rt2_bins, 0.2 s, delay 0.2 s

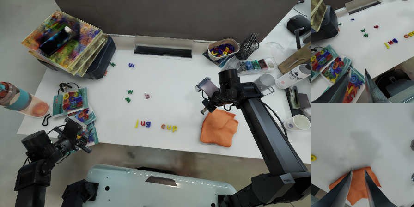R 425 -209 110, 25 11 -96, 70 -71 10, 29. L 250 316 131, 70 -27 -66, -44 -89 -11, 32. Camera 157 11 739, 36 4 -93, 8 -100 -1

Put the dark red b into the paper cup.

0 134 170 118 136 126 127 168 128 128 128 128 128 128 164
